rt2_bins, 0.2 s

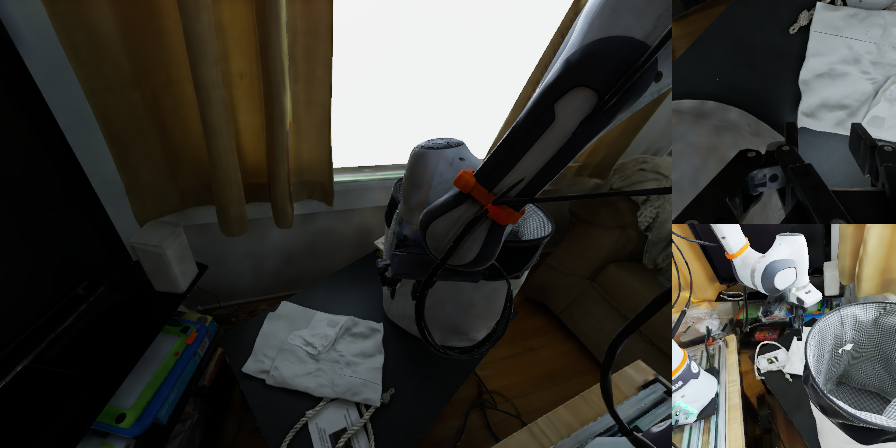R 396 117 320, -6 -3 -100, 40 91 -5, 44. Camera 102 417 794, 74 -31 -60, -35 -94 6

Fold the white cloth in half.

0 129 127 105 129 125 124 128
